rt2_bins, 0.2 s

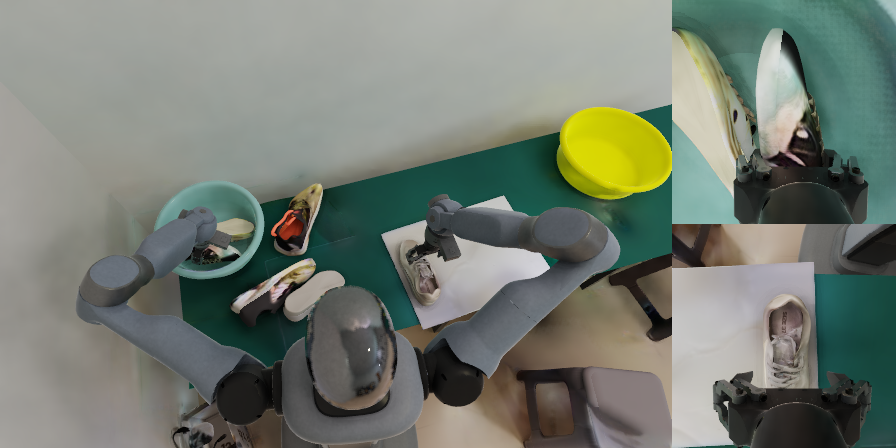R 378 -290 126, 0 2 -100, -18 98 2, 98. L 507 458 61, 14 28 -95, -94 34 -4, 69. Camera -89 23 1331, 46 -3 -89, -9 -100 -2

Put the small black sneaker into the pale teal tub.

0 128 128 128 128 128 128 11 128 128 124 128 128 128 185
